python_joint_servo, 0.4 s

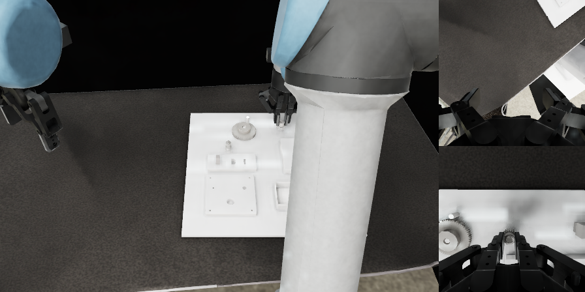R joints -189 -62 102 -130 -90 -4, 615 -206 50, 0 0 -100, -7 -100 0, 14. L joints -204 -118 117 -89 -89 17, 326 254 311, 1 2 -100, -66 -75 -2, 85. Camera -117 6 717, 69 -5 -72, -7 -100 0
right.servo_j([-3.291, -1.080, 1.773, -2.263, -1.569, -0.077])
right.gripper.move(0.014)
left.servo_j([-3.566, -2.055, 2.035, -1.551, -1.553, 0.293])
left.gripper.move(0.085)

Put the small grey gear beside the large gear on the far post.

right.servo_j([-3.290, -1.098, 1.761, -2.239, -1.569, -0.077])
right.gripper.move(0.000)
